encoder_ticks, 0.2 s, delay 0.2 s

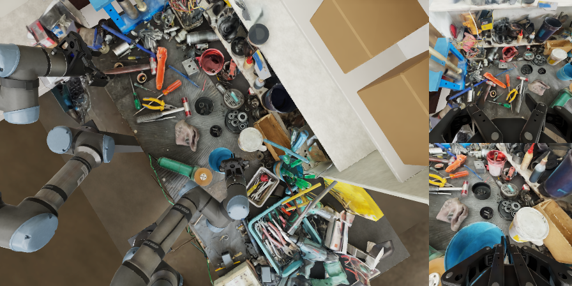R joints -72 -104 -118 -21 111 -45, 581 -147 149, 30 48 -82, 92 -39 10, 7. L joints -45 -53 -111 -86 69 43, 374 356 426, 49 -1 -87, -3 -100 -1, 88. Camera 537 -90 1261, 0 3 -100, 85 -53 -1
1234,865,710,1813,3312,1534,7,1536,1450,790,1072,2838,2532,88

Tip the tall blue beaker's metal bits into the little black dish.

1153,816,705,1853,3474,1483,0,1536,1450,790,1072,2838,2532,88
